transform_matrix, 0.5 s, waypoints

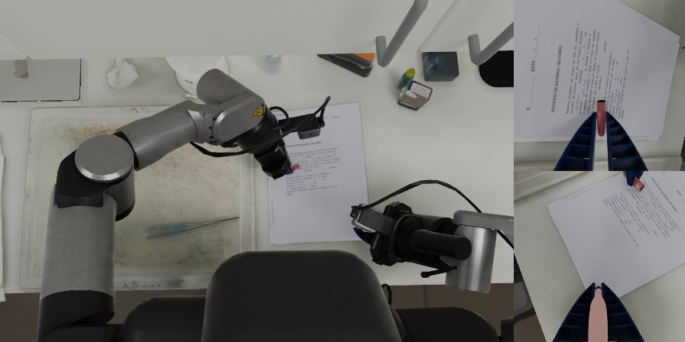R 196 -214 64, 20 44 -88, 91 -41 0, 8. L 330 -66 38, -28 -40 -87, -88 -25 40, 12. Camera 129 4 1120, 18 0 -98, -2 -100 0
right matrix: 0.365 0.910 0.196 0.196 0.797 -0.415 0.439 -0.214 0.481 -0.004 -0.877 0.064; gripper: 0.008
left matrix: 0.375 -0.883 -0.283 0.330 -0.883 -0.248 -0.397 -0.066 0.281 0.399 -0.873 0.038; gripper: 0.012

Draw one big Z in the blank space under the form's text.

right matrix: 0.366 0.910 0.194 0.196 0.797 -0.415 0.440 -0.214 0.481 -0.006 -0.877 0.064; gripper: 0.000
left matrix: 0.217 -0.955 -0.204 0.289 -0.748 -0.028 -0.663 -0.096 0.627 0.296 -0.720 0.056; gripper: 0.000
